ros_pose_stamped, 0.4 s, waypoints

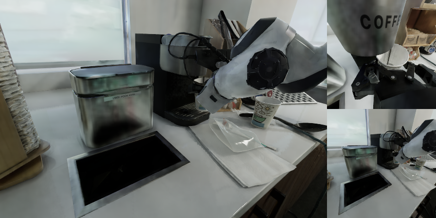R 669 15 136, 77 -48 -42, -51 -86 3, 81. Camera 284 482 320, 73 -53 -42, -57 -82 5
pose: {position: {x: 0.6691, y: 0.0148, z: 0.1362}, orientation: {x: 0.814, y: -0.218, z: 0.516, w: 0.156}}
gripper: {position: 0.0810}

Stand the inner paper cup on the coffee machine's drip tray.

pose: {position: {x: 0.6754, y: 0.0304, z: 0.1297}, orientation: {x: 0.827, y: -0.187, z: 0.517, w: 0.118}}
gripper: {position: 0.0806}
